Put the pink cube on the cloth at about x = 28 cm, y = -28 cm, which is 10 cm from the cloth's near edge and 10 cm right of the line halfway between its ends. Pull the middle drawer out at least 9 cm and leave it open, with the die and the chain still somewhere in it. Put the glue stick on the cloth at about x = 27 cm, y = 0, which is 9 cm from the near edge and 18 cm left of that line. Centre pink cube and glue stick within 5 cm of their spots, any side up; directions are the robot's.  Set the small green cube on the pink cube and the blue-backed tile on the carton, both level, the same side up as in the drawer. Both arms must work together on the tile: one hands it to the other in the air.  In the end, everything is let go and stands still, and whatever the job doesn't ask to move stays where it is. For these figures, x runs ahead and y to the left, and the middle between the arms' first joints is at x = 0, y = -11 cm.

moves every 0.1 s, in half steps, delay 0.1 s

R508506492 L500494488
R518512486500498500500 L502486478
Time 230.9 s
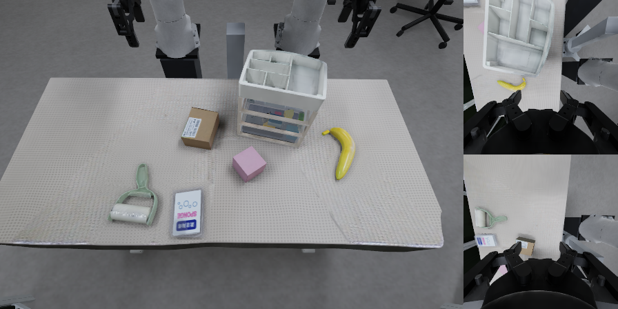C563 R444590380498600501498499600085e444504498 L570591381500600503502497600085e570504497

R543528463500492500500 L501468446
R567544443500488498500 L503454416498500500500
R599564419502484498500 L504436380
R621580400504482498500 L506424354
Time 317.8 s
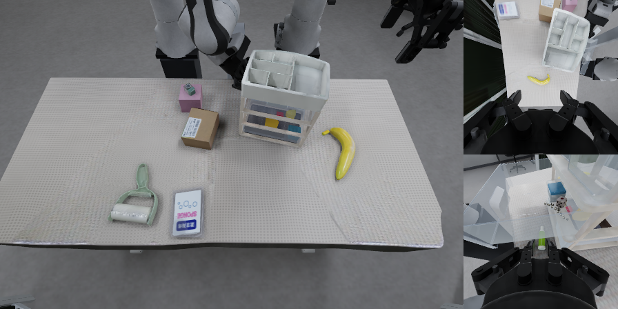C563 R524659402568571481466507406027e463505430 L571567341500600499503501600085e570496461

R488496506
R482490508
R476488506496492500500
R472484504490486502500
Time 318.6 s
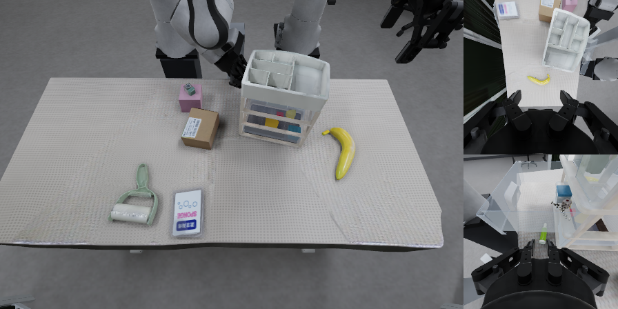C563 R519656403568572488483499401027e461502435 L571567341500600499503501600085e570496461

R466486493458426503500
R466482499458416501500
R468474506460412503500
R470466512462412503500
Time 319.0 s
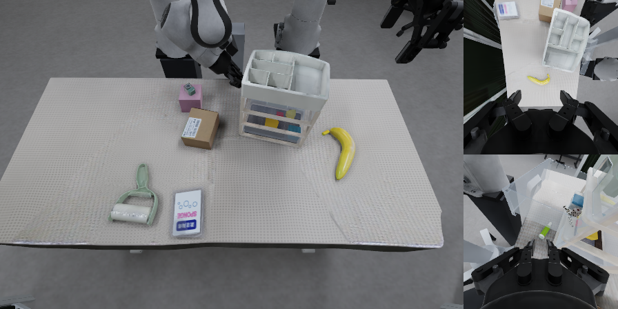C563 R514654402568574501522481404027e458501438 L571567341500600499503501600085e570496461

R474456524460406503500
R476448532458402503500
R479444538456398505500
R483442542454396505500
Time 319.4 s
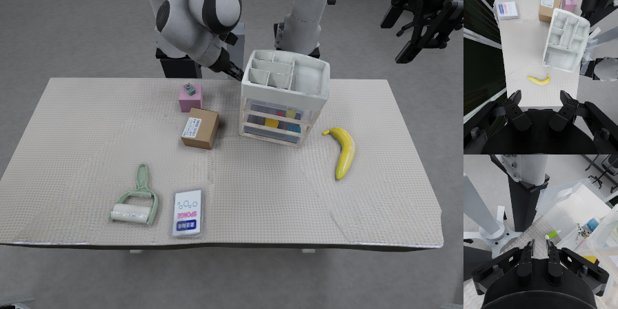C563 R510649404559579518564468430027e456499446 L571567341500600499503501600085e570496461

R491444542454396505500
R497446542454394505500
R503448540458396505500
R507452536460400505500
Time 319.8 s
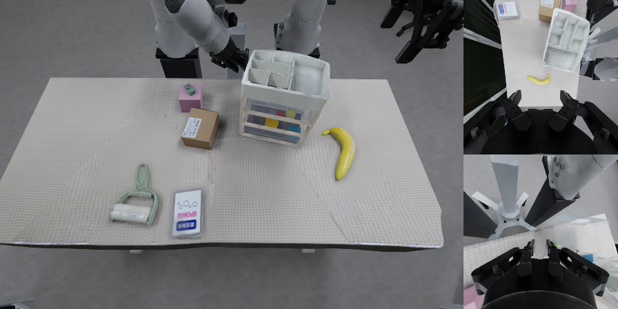C563 R510641409543586526590461480027e454497461 L571567341500600499503501600085e570496461

R514452532462396505500
R520450530464392505500
R528448526466388505500
R534448523468388506500
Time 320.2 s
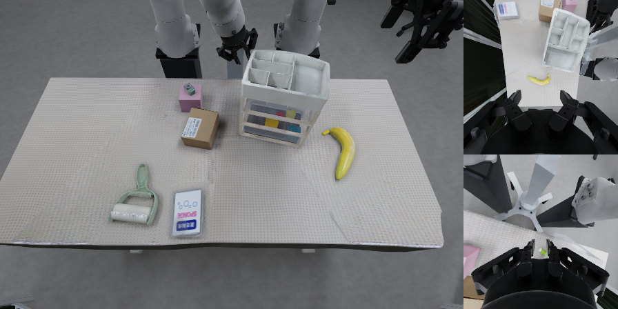C563 R512634412525594525588467534027e452497474 L571567341500600499503501600085e570496461

R538450521470388508500
R540454519472388512500
R542460517472388514500
R542466513474388516500
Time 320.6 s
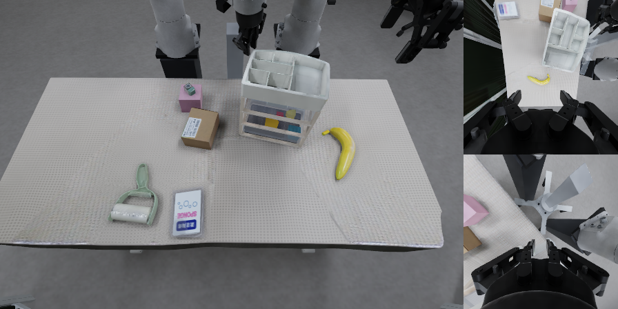C563 R517626415507599515557484580027e450499482 L571567341500600499503501600085e570496461

R542476507478390516500
R542486503480394518500
R538496493486404514500
R538506487490414510500
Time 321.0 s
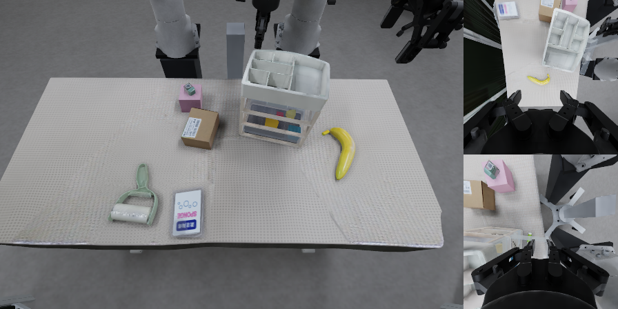C563 R523621415493600498510502600027e450499485 L571567341500600499503501600085e570496461

R540516473494416504500
R541524465494414500500
R547532453496406498500
R551536447494398500500
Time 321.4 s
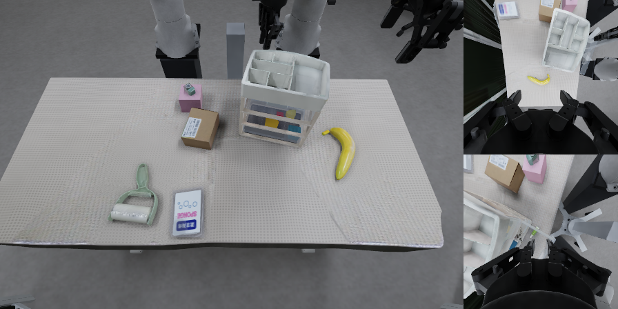C563 R528620411494599485469512594027e451499483 L571567341500600499503501600085e570496461

R557542447496394504500
R559546447496392510500
R565548457498400518500
R571546465502410522500
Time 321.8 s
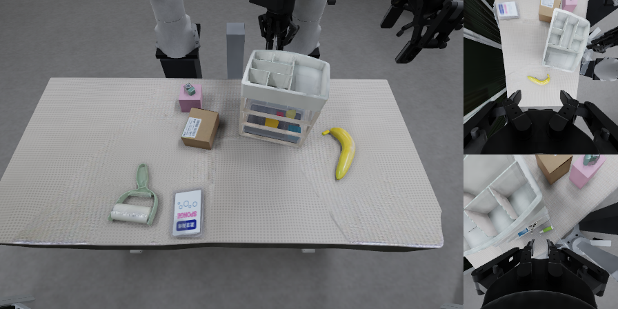C563 R535623404500597475426517565027e455498474 L571567341500600499503501600085e570496461

R572546475504424526500
R570544483508436528500
R554552485508456524500
R540556487510472520500
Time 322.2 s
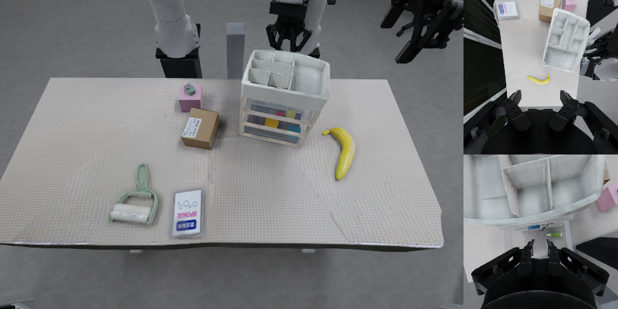C563 R543627400498595470406508533027e460498460 L571567341500600499503501600085e570496461

R526570486510486514500
R514580486510494508500
R508576488510498506500
R504568488510500504500
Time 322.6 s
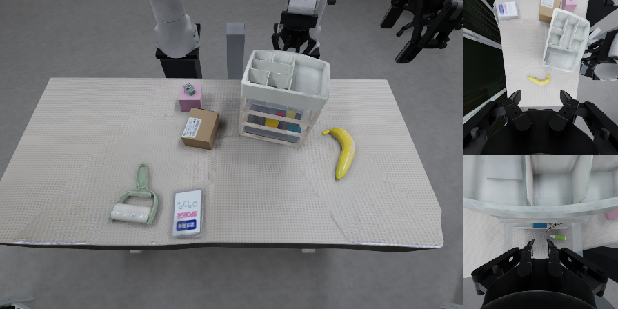C563 R546633399495595469403503524027e464500448 L571567341500600499503501600085e570496461

R508548492508502504500
R510532494508502502500
R510520496506502502500
R508516496506500502500
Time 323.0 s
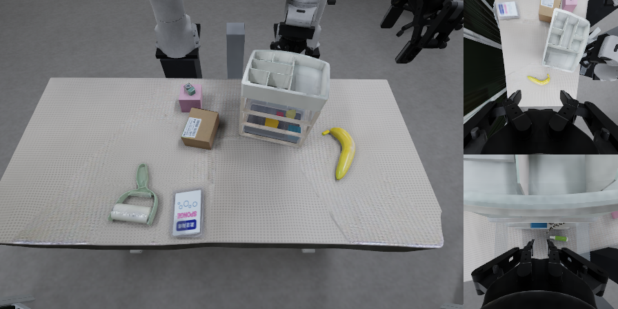C563 R546639398494595471403502524027e466502441 L571567341500600499503501600085e570496461

R506514496
R504514496506500502500
R504514496
R502512498
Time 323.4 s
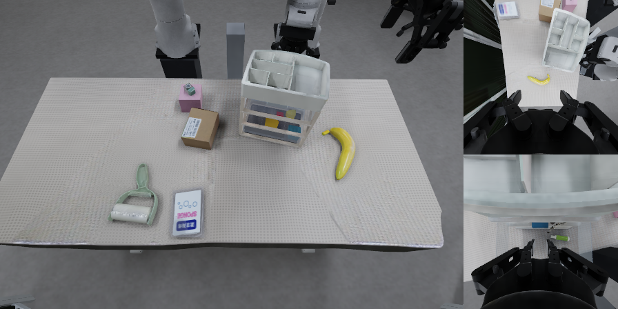C563 R547639398495596471403502525027e466502440 L571567341500600499503501600085e570496461

R500508498
hold
hold
R498496498
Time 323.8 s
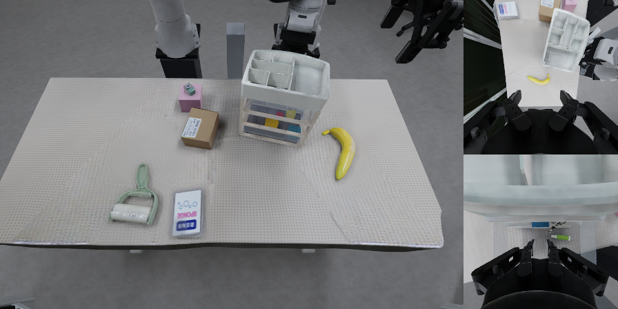C563 R547641398494596474403501525027e467503437 L571567341500600499503501600085e570496461

R498496498
R498496498
R498496498
R496496498
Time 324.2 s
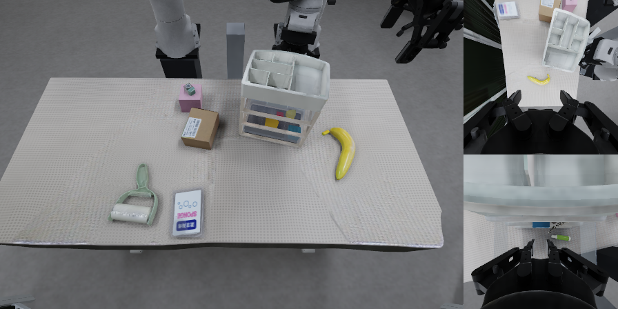C563 R547641398494596474403500525027e467503437 L571567341500600499503501600085e570496461

R496496500
R496496500
R496496500
R496496500
R496498500
hold
R496500502
R496500502
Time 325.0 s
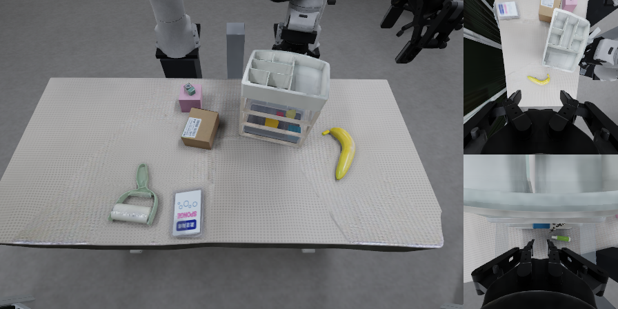C563 R547641397494596473403501524027e467503437 L571567341500600499503501600085e570496461

R498500504
R498500504
hold
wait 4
R500502494498500500535
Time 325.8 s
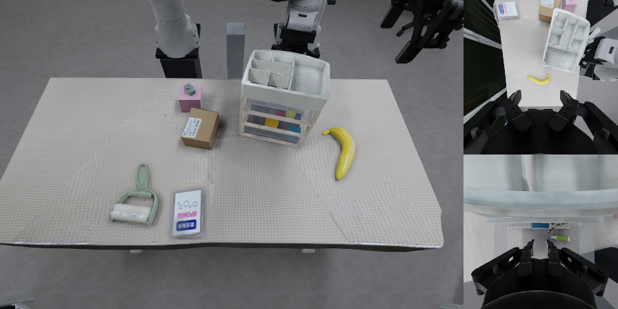C563 R547641398494596473403500524027e467503438 L571567341500600499503501600085e570496461

R498502488496500502535
R498502480492500502531
R496504472488500504522
R495502466486500502513
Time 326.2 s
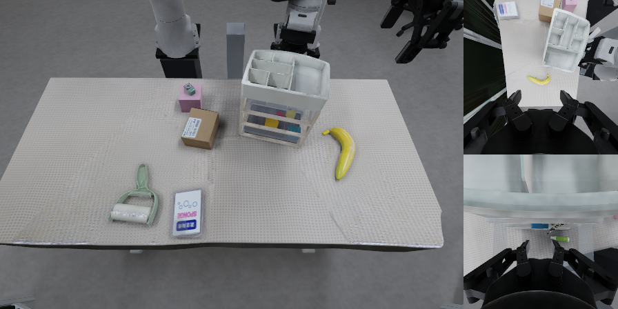C563 R546641397493596472403500524054e467503438 L571567341500600499503501600085e570496461

R497504464486502502500
R499504464486502502500
R501504464486502502500
R505504466486502502500
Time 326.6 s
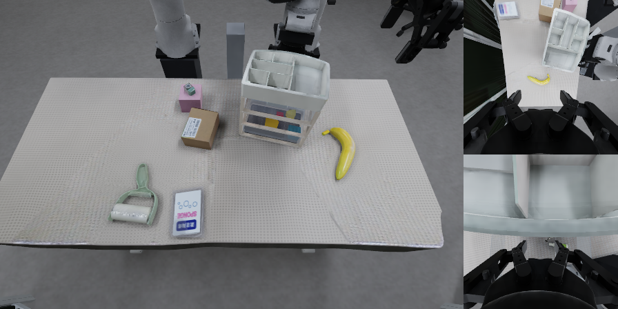C563 R544641393492594466403499523062e467503437 L571567341500600499503501600085e570496461

R508504470488504500500
R512506480492504500500
R514508488494504500500
R516508492
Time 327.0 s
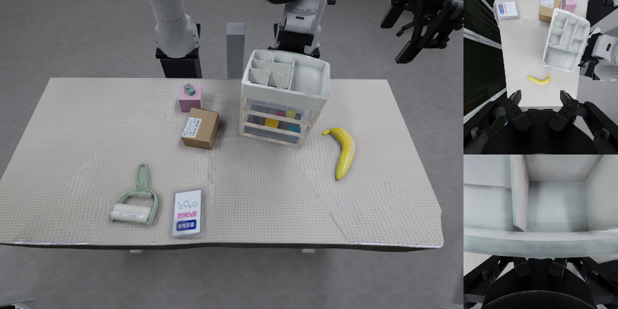C563 R543640389490592462403499523062e467503437 L571567341500600499503501600085e570496461

R516510494
R516510494
R514510492
R512510494
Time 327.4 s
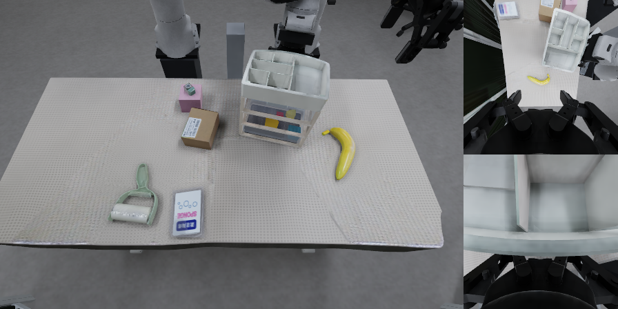C563 R543640389490592461403499523062e467503437 L571567341500600499503501600085e570496461

R510510496
R506508498
R504504500
hold
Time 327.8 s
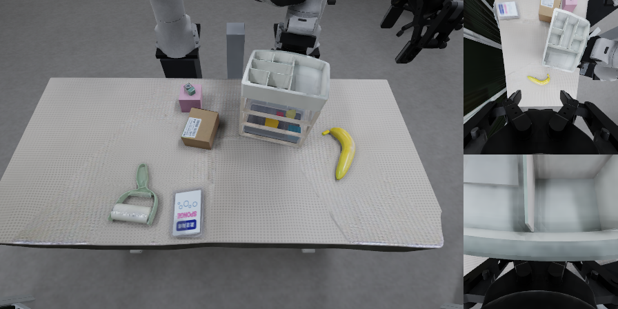C563 R544641388490592461403500524062e468504435 L571567341500600499503501600085e570496461

hold
R498496500
R498496500
R496496500
R496496500
R496496500
R496496500
R496496500
R496496500
R496496500
R496496502
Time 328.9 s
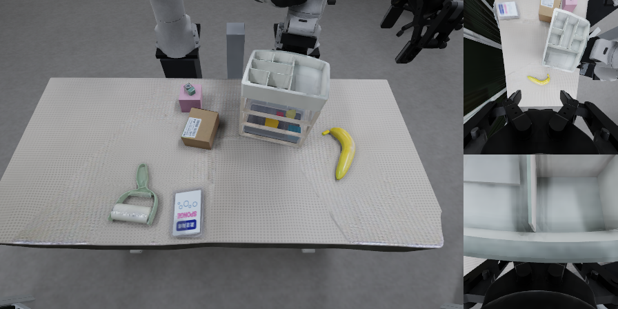C563 R545641388490592461403500524062e468505435 L571567341500600499503501600085e570496461

R496498502
R496500502
R498500504
R498500502
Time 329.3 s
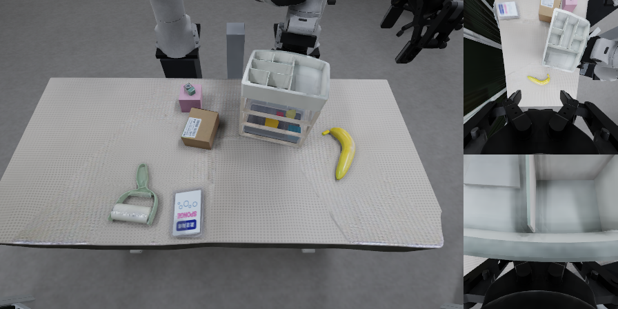C563 R545641388490591461403500524062e468504435 L571567341500600499503501600085e570496461

hold
hold
hold
R502500502500500498460 L500500500500500500473
R502502502502500498460 L500500500500500500473
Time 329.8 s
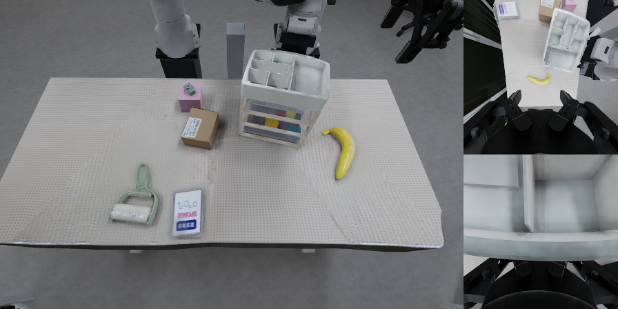C563 R544641388490591460403500524060e468504435 L571567341500600499503501600083e570496461

R502502502502500498460 L500500500500500500476
R502502502502500498460 L500500500500500500485
R502502502502500498461 L500500500500500500493
R502502502502500498461
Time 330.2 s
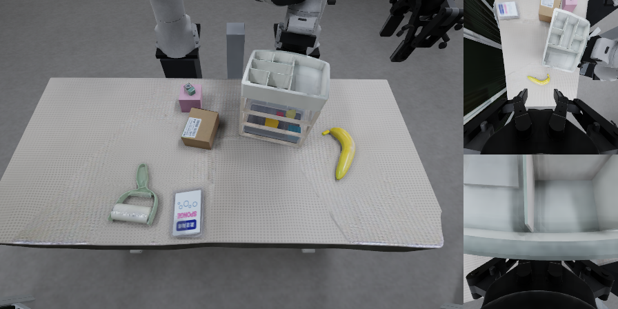C563 R544641388490591460403500524039e468504435 L571567341500600499503501600058e570496461

R502502502502500498461
hold
hold
hold
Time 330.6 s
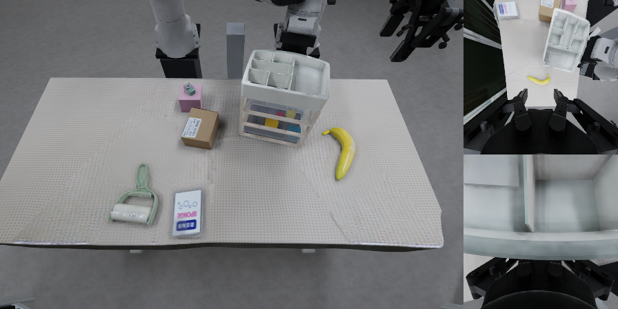C563 R544641388490591461403500524039e468504435 L571567341500600499503501600058e570496461

hold
hold
R502496508
R502488514
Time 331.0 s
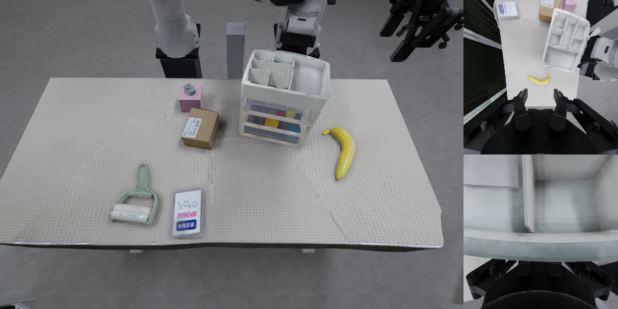C563 R545641388491592461403501525039e468504436 L571567341500600499503501600058e570496461

R509482536512498498490
R511476554520498496490
R511456552520496496490
R507438540514496498490
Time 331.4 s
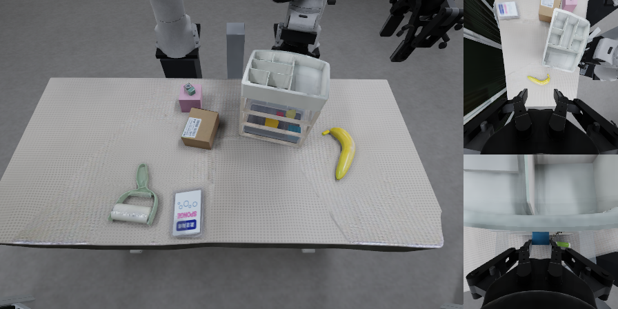C563 R546640395492595469403501526039e467503438 L571567341500600499503501600058e570496461

R496402532508492500490
R488374530504488502490
R469348536498478506490 L490502500502502500500
R449332543492470510490 L480506500504504502500
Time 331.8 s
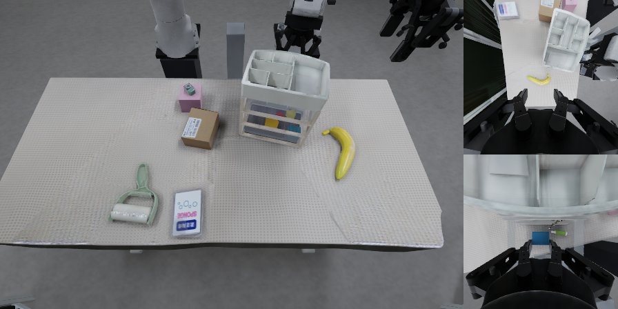C563 R549628401496598479403501524039e463499452 L571567341500600499503501600058e570496461

R429328549490462512490 L448514501508512508500
R419326553490458514490 L418522501512520514500
R399348536492456510490 L380532502518530520500
R382370518496456508490 L356538502522536524500
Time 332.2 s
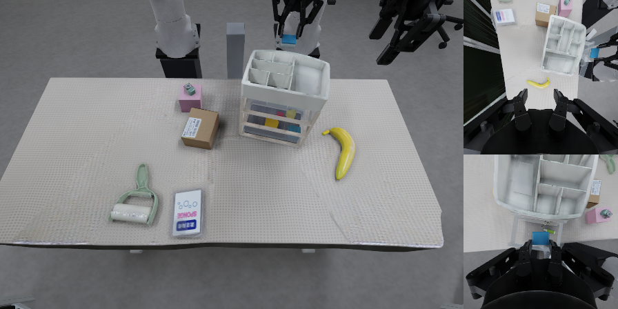C563 R542606407495597476400497507039e452498479 L564570341496600502509498600058e569496459

R358414486498456506490 L342542498522540528500
R343446464500454504490 L336544496522542530500
R335476448502454502490 L336544494523542534500
R335490442502456502490 L336544494523542534500
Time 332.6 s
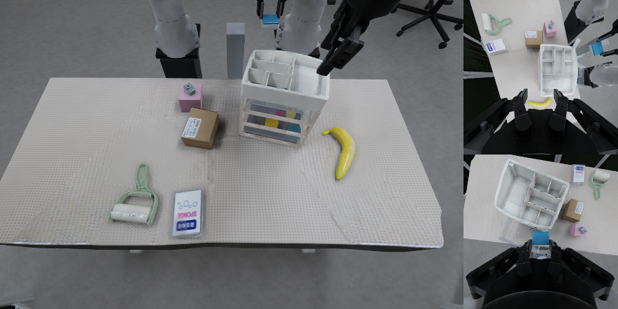C563 R523592402499596473401495487039e435503494 L541576342484598514529491595058e567497451

R341502436500454500490 L336542494521542536500
R351506428496454500490 L336542494519542538500
R361518418494452498490 L336542494517540540500
R369528406492452498490 L336542494517540540500
